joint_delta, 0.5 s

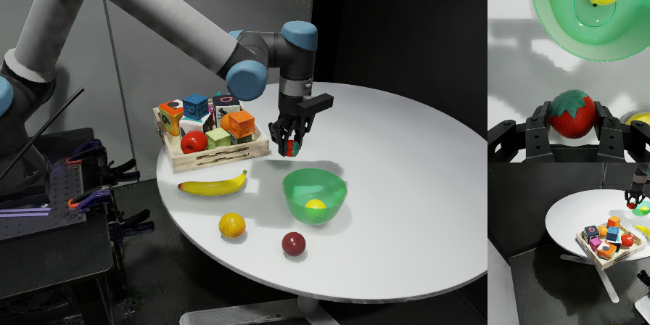R joints -204 -55 91 -125 -90 48, 658 -147 118, -1 1 -100, -95 -31 0, 40. Camera 255 -940 699, 27 77 -58, 94 -33 0

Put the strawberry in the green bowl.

R417575463459500382460
